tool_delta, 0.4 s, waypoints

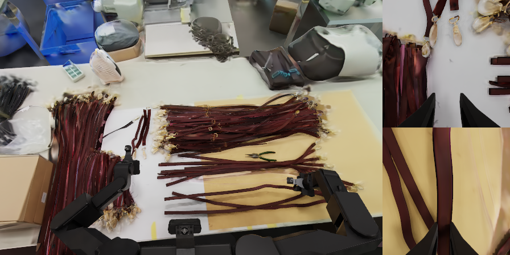R 506 1173 302, -24 97 4, 15 0 99, 13. L -316 1109 404, -1 90 43, 100 0 3, 27. Camera 1245, -2 87 49, 100 2 0

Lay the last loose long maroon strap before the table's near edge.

R496461516503501501487 L500500500500500500501
